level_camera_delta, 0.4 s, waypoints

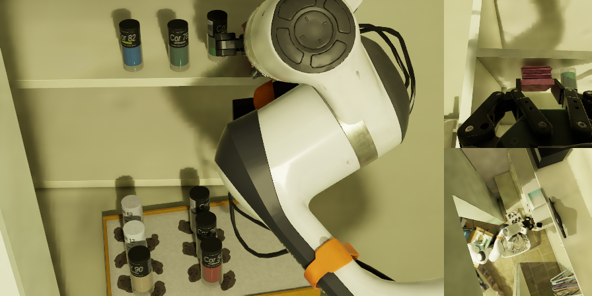R 54 466 784, -5 53 85, -100 1 -7, 49. Camera 1504, -1 63 77, 100 1 0

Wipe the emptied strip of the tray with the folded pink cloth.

R501501498499501500461
